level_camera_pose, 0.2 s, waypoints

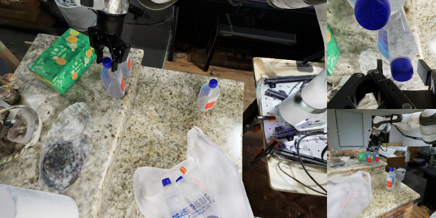R -170 528 418, -24 90 -35, 83 1 -56, 56. Camera 808, 1 90 44, 100 -1 0
R458632354476590465583501444056

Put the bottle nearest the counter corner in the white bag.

R458632355477591464583500444056
